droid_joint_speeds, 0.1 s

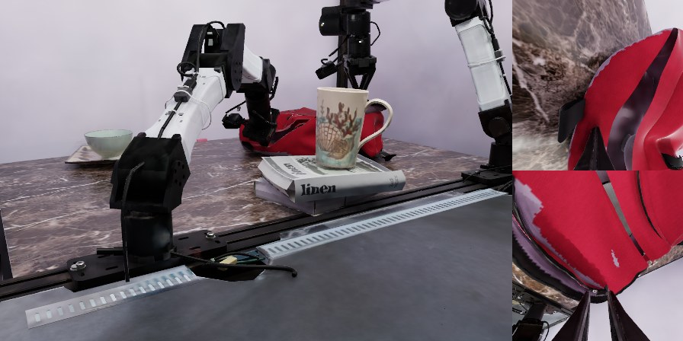R joints 24 111 109 -87 9 -38, 351 -292 171, 5 -14 -99, 86 -50 12, 25. L joints -46 153 135 -32 -4 -79, 468 -69 33, 49 -42 -77, 39 -68 62, 0. Camera -552 563 269, 83 -49 -25, -51 -86 -1

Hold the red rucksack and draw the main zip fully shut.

[0.00, 0.00, 0.00, 0.00, 0.00, 0.00, 0.72, 0.00, 0.02, 0.04, -0.02, -0.01, -0.01, 1.00]
